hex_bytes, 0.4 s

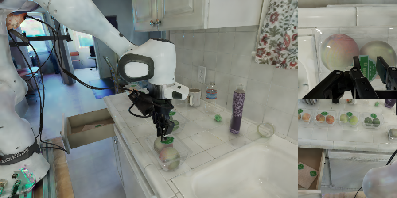R 26 376 533, -2 100 2, -41 -2 91, 30. Camera 489, -2 38 92, 100 6 0

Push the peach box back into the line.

A867FB9668067F280E3C7
